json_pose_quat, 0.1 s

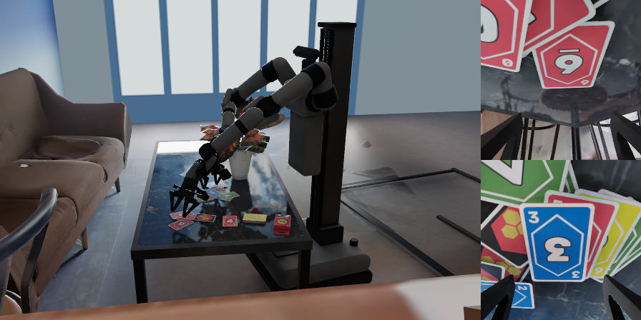R 422 -44 47, 5 -13 -99, 92 40 -1, 70. L 615 187 56, 48 24 -85, -43 90 1, 68. Camera 924 1693 820, -33 -88 -34, -94 35 0
{"right": {"position": [0.422, -0.044, 0.047], "rotation": [0.057, 0.546, 0.835, -0.043], "gripper": 0.070}, "left": {"position": [0.615, 0.187, 0.056], "rotation": [0.269, -0.210, 0.938, 0.066], "gripper": 0.068}}

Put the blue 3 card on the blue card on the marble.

{"right": {"position": [0.421, -0.043, 0.036], "rotation": [0.061, 0.545, 0.835, -0.041], "gripper": 0.072}}
